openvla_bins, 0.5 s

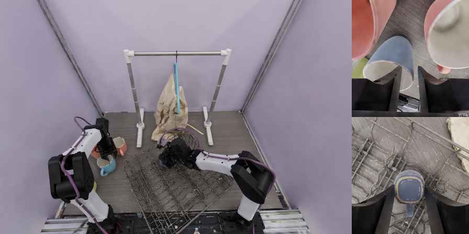R -58 238 827, -70 13 70, 46 -67 58, 54. L -369 229 824, -14 58 80, 84 -35 41, 31. Camera 851, 0 -68 -73

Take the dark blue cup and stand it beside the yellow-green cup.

133 93 82 114 121 149 39 133 97 94 134 143 121 91
